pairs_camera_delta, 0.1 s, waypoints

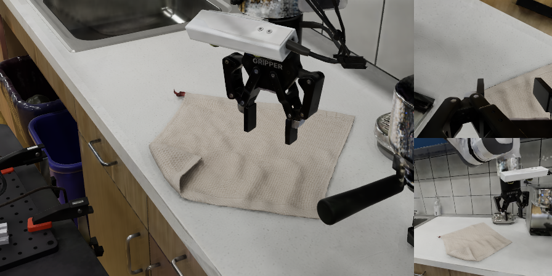R 86 -9 916, 2 89 46, -80 -26 54, 62. Camera 858, 0 -85 -53

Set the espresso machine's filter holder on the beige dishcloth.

position x=+70 y=+23 z=-151 rotation rx=+17.1 ry=+23.2 rz=-0.9 grip=+1
